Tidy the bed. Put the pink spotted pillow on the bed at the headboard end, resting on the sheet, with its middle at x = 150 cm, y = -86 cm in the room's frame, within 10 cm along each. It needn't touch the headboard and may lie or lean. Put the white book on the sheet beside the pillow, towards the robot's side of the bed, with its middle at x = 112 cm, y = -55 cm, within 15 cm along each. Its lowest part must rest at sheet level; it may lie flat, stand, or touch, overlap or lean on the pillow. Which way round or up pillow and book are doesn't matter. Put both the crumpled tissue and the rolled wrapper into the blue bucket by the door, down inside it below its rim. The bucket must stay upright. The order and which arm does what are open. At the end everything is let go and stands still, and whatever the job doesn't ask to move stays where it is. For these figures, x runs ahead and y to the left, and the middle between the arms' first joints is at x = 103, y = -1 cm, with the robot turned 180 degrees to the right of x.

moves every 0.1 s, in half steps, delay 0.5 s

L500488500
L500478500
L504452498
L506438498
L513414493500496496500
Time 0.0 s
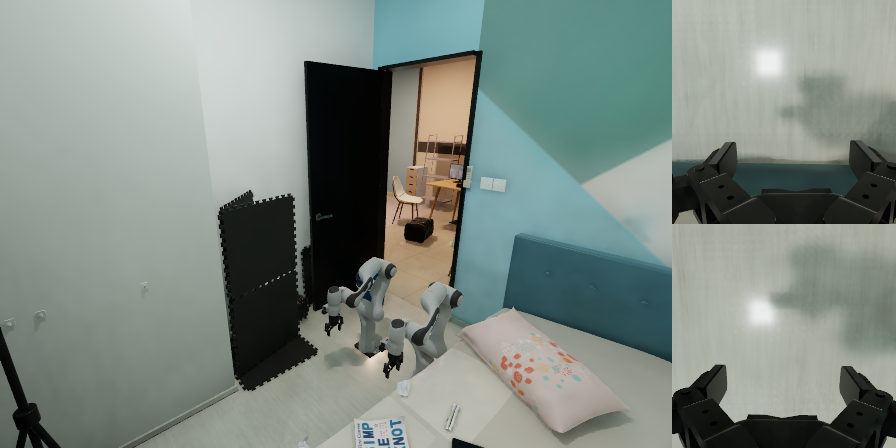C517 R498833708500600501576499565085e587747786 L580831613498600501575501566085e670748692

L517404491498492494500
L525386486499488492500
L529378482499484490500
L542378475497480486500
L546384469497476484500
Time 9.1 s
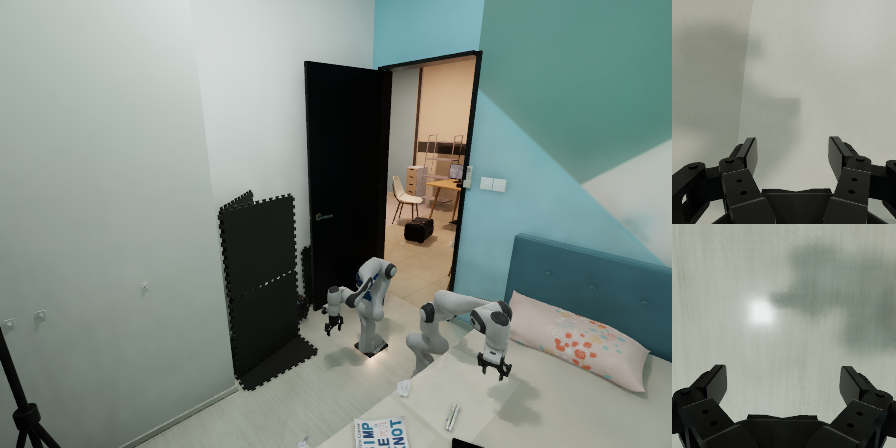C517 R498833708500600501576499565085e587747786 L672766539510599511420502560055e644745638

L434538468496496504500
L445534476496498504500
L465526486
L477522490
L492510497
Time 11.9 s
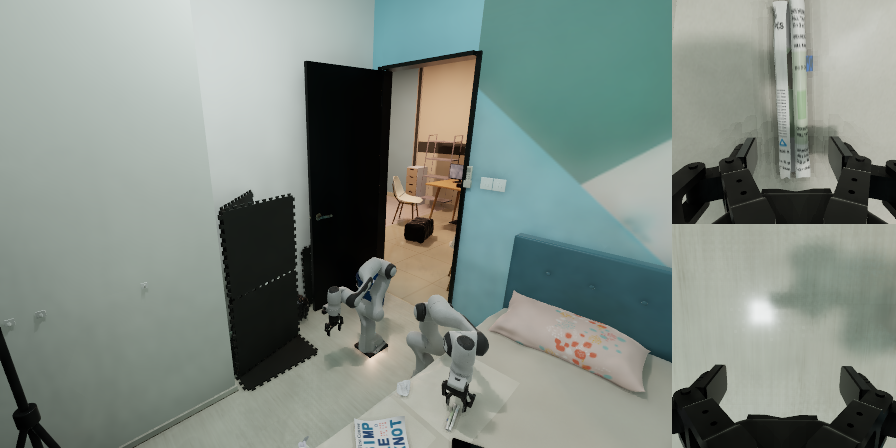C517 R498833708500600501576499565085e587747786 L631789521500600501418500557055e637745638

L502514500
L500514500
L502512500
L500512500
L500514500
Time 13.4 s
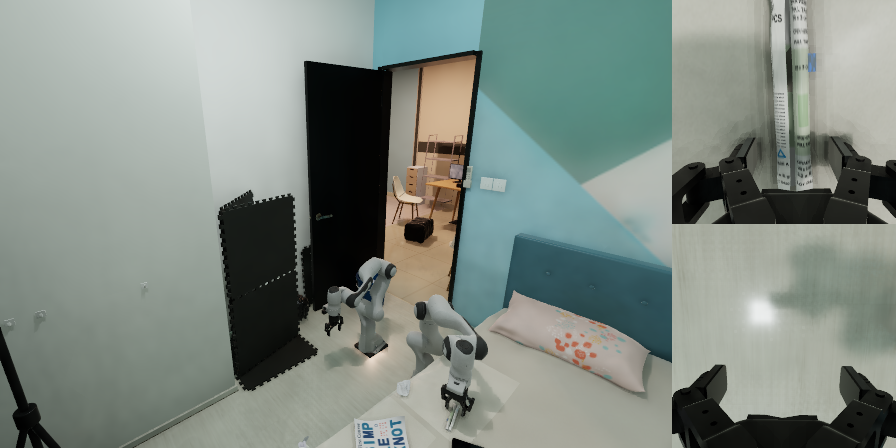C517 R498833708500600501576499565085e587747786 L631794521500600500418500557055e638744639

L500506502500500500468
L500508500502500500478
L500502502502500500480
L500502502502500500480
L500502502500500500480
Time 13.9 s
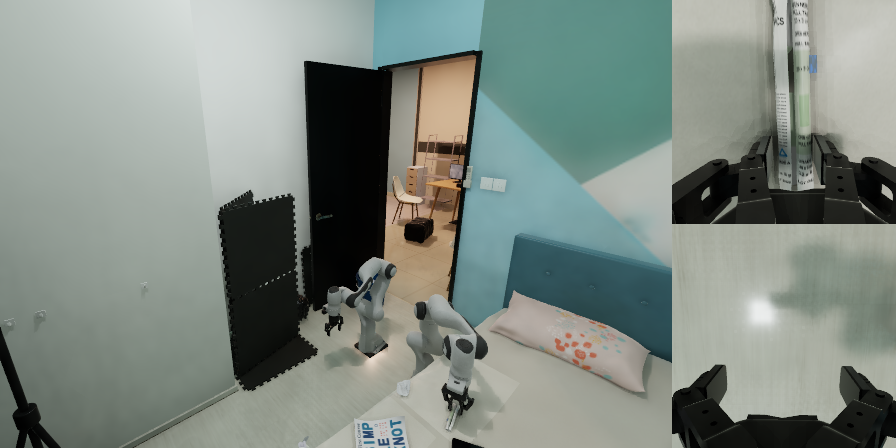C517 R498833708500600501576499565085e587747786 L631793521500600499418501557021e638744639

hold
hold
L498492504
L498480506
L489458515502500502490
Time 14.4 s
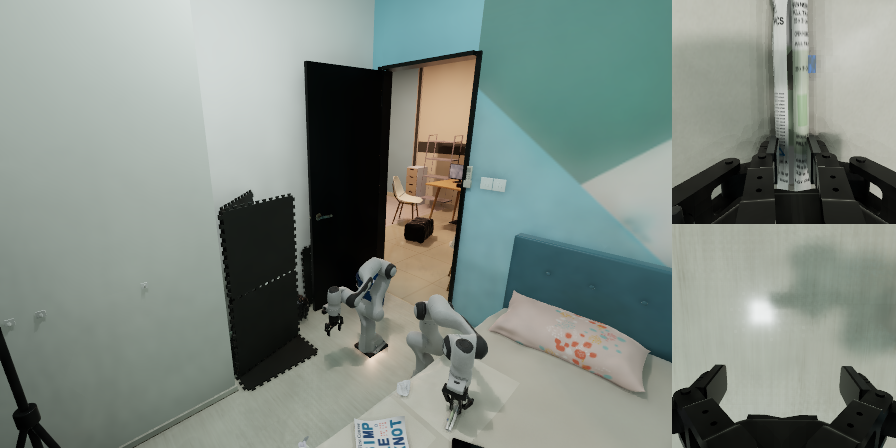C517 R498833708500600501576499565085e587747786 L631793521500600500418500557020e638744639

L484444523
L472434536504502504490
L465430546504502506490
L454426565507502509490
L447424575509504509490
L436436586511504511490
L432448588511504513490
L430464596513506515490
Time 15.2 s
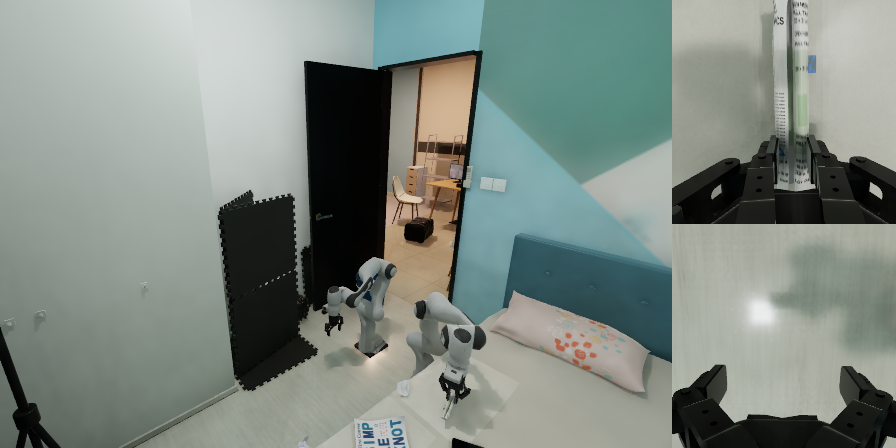C517 R498833708500600501576499565085e587747786 L626779528497600502418497557020e638744641

L429470600513506515490
R500488500 L425478601513504515490
R500478500 L425482601511504515490
R500456498498496500500 L425488603511504515490
R500444498496490500500 L425490603511504515490
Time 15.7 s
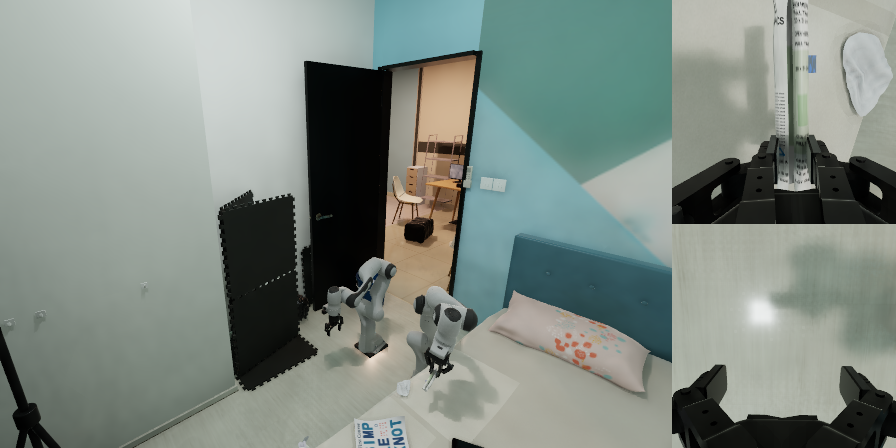C517 R498833708500600501576499565085e587747786 L609764550487598513422482560020e640741649

R500424496490482499500 L423494603513504515490
R502414494488478499500 L423496599511504515490
R501400492484470499465 L423500599511504515490
R501394488482462499465 L423502601511504515490
R497394484476456498468 L423504603513504515490
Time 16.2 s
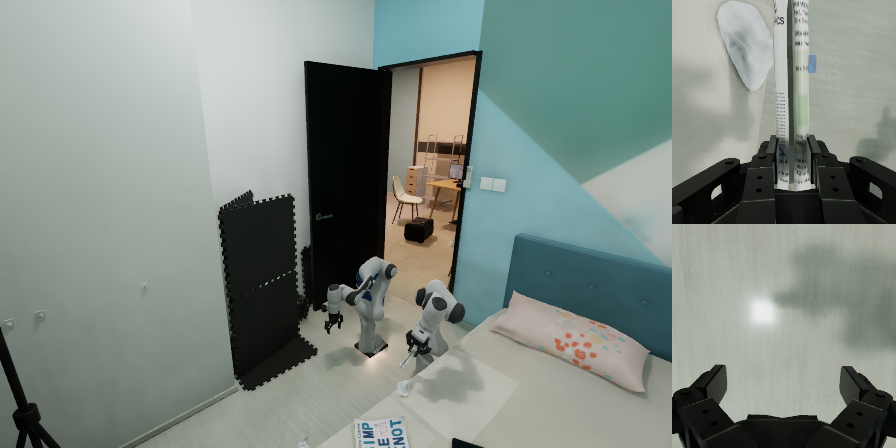C517 R497824708499600499572502569085e587748788 L588759580475593526429464560020e645740663

R497396482476454500478 L421506601513504515490
R498400476476452500487 L423506601511504515490
R498400472476452500500 L423506601511504515490
R494402466476452498500 L423508599513504515490
R493404461476452498500 L421510599513504515490
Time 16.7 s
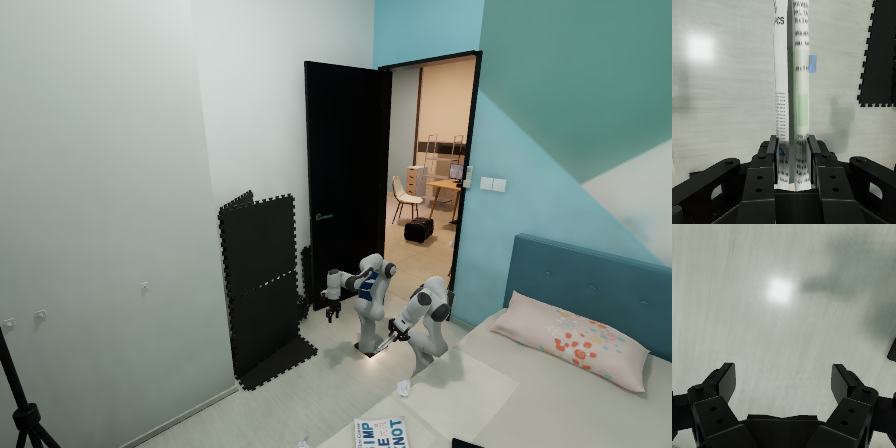C517 R497797705501598481545516588058e585749794 L567759606465586538437448558020e651740674

R493406453476450498500 L421514599511504515490
R493410447476450498500 L423512601511502515490
R494424437476452498500 L423514599511502513490
R497432428476452500500 L421514597509502513490
R505458422476454500500 L428514589507502511490
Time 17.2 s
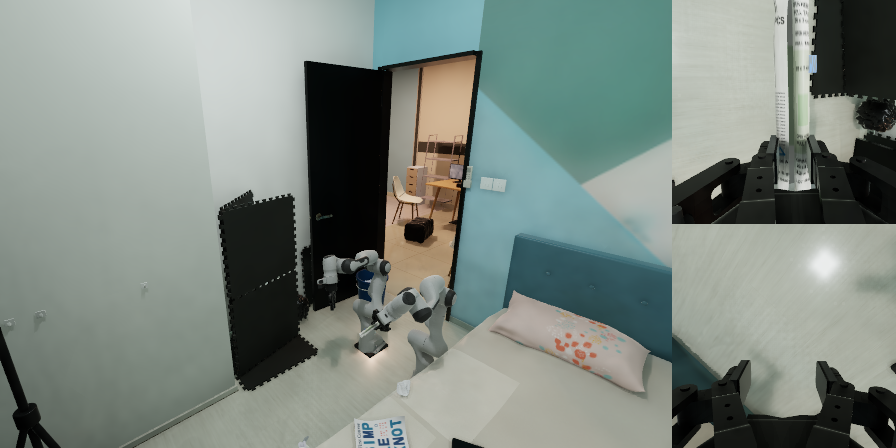C517 R496772696513592462503538592050e573747795 L547761632457575550448434555020e656741682

R509474420478456501500 L434512582505502508490
R515500423482464499500 L450510563504500504490
R519512425486472499500 L457508549502500504490
R524532435488480499500 L470506532
R526542446490486499500 L478504523
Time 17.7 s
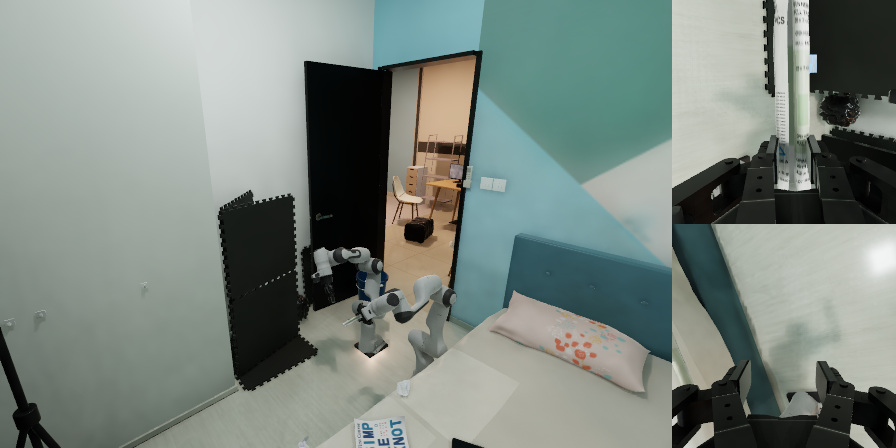C517 R497755678531582452465557574050e559743787 L527765658451566557456425550020e657742685

R525546462494492500500 L489502509
R522540469 L496498504
R520528477
R515524483
R511516489
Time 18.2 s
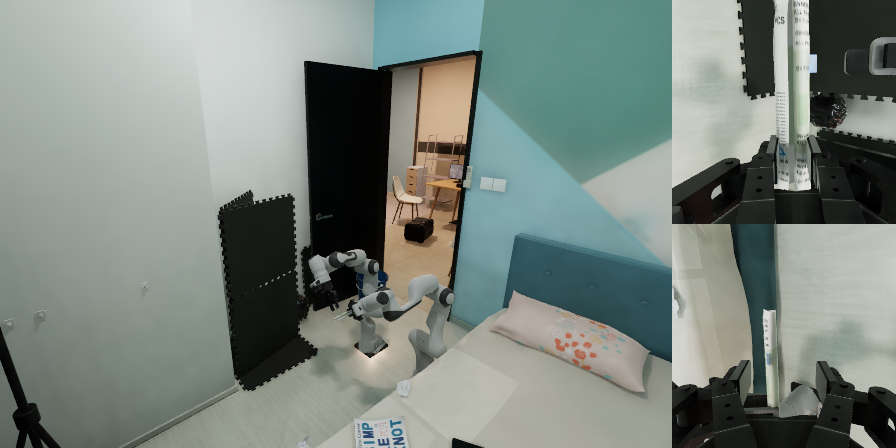C517 R502762662542577451451564559050e554741779 L519767668450565558458424549020e656742686

R507512492
R504504496500500500460
R502500498500500500460
R502498500500500500460
R502500500500500500463
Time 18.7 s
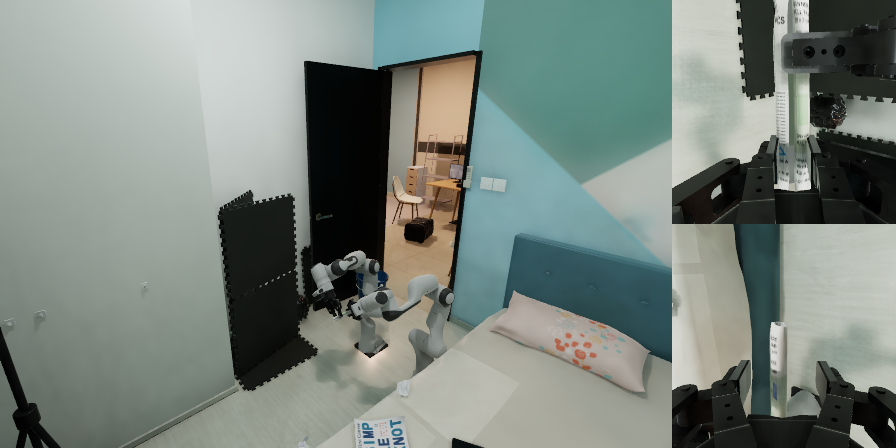C517 R506769657542576451451564558050e554741779 L519767668450565558458424549020e656742686

R502500500500500500472
R500500500500500500482
R498502500500500500490
R500502500500500500493
R500502500500500500493
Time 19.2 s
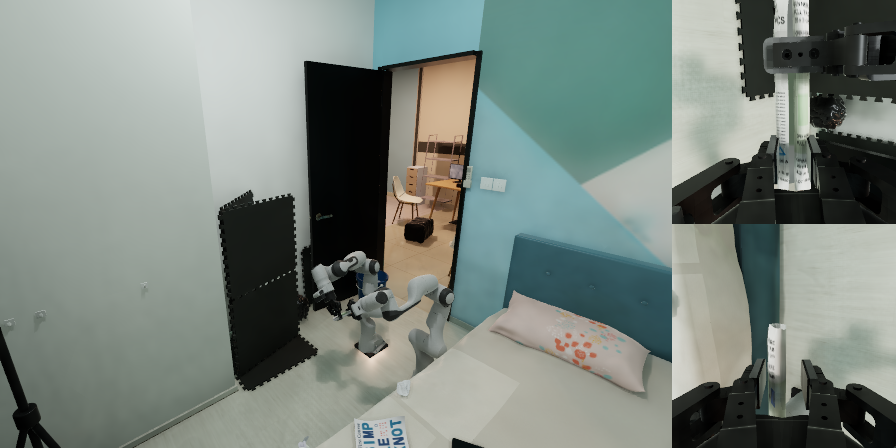C517 R507769657542576451450565558015e554741780 L519767668450564558458424549020e656742686

R500502500500500500493
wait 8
L500500500500500500529
L500500500500500500529
L500500500500500500529
R500496500 L502502502502500498521
R498494500 L502504502502500498511
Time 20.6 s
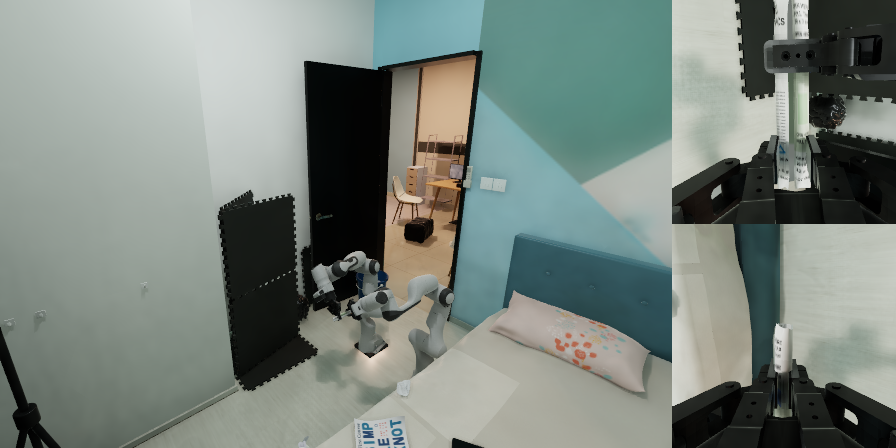C517 R506769657542576451451565558007e554741780 L519767668450564558458424549020e656742686

hold
hold
hold
hold
hold
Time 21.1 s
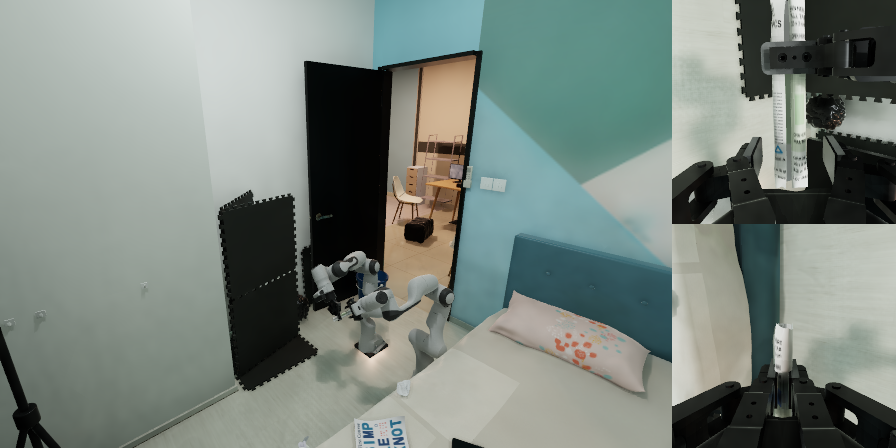C517 R506769657542576451450565558007e554741780 L519767668450564558458423549049e656742685

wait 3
R493498510 L507494490
R485498519 L511488483
R471496542 L524480464496500498500
R464496556 L535478454494498494500
R453494579502502500493 L549472433491496489500
R446494593504506500493 L555472421489496487500
R440494612506510500493 L563472402485494485500
R442494622506512500493 L565478392485494481500
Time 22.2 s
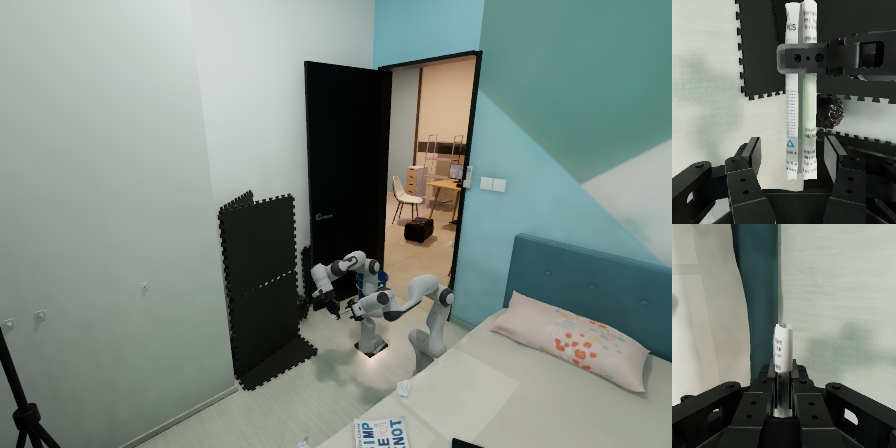C517 R503769660542577451451564559007e554742781 L521765665450565558458424549049e656742685

R447498631510516501493 L568486384483492479536
R453500631512518501493 L568490384481494477536
R465502632512520501493 L566496386479492477533
R473502635512522501493 L566500384481492477524
R483506639514522501493 L564506382481492479515
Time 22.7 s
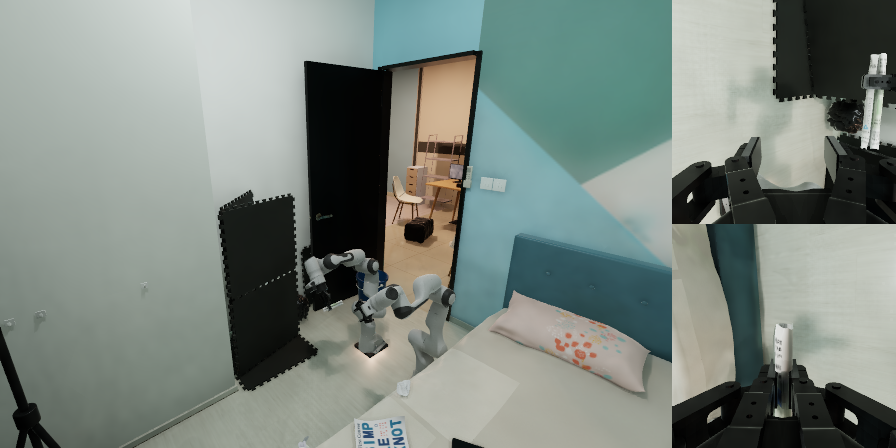C517 R488767686538579451455562565007e556743788 L535759642455576548447434554049e654741682

R489508638514522501493 L564510382481494477505
R497510636514522501493 L562516384479494477500
R505512639514522501493 L562518384479492477500
R515512639514522501493 L564524384479492479500
R519516638514522501493 L562528384481492479500
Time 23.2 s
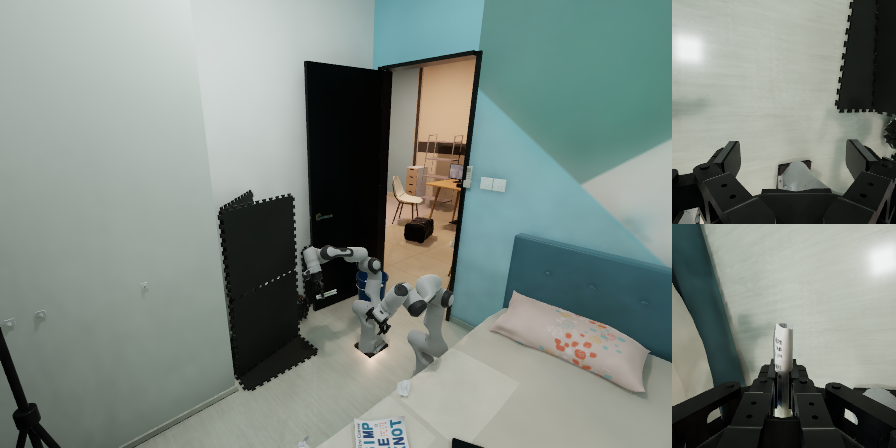C517 R479767722528584455470553579007e564747798 L553759611469590531432456559085e648740674

R527518636514522501493 L558540388481494481500
R531518634512522501493 L553546391483494483500
R537518631512522501493 L546550405485494485500
R541520631514522501493 L541552419489496487500
R548522627514520501493 L530548438493498491500
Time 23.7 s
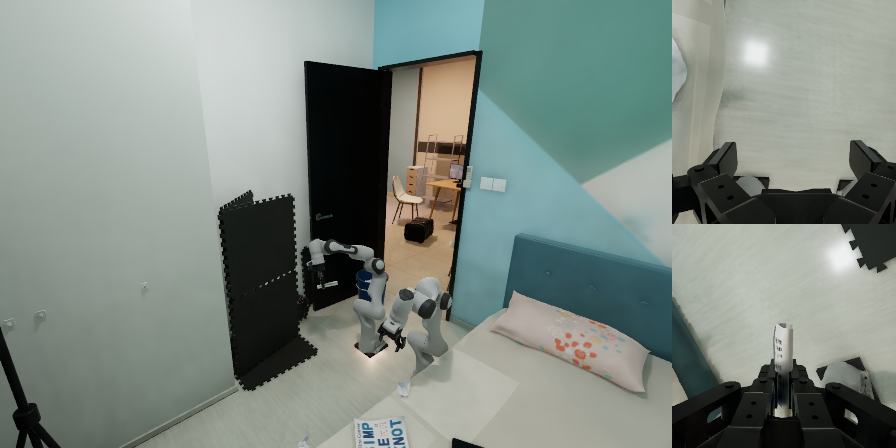C517 R480770760519590461488541590007e575752805 L570765581486598513421481559085e642739665

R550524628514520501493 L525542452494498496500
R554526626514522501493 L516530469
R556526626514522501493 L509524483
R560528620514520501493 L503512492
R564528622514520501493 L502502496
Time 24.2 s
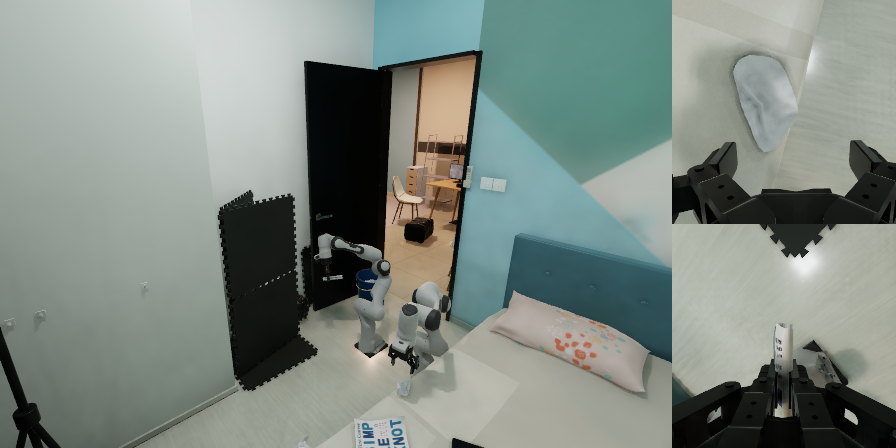C517 R490775795511595470509529595007e589759808 L581778558499600503418497557085e638740658

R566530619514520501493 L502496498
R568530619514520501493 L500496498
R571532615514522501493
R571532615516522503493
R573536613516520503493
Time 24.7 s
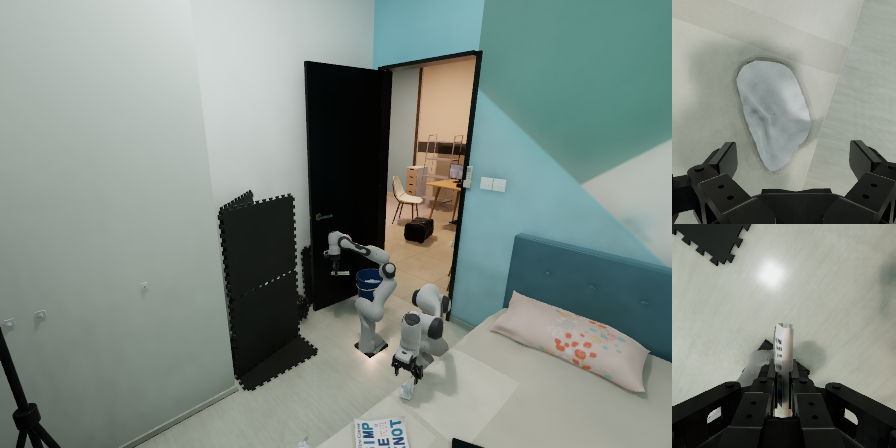C517 R507782832506598482532516594007e602765807 L584783554499600502417498556085e638740657

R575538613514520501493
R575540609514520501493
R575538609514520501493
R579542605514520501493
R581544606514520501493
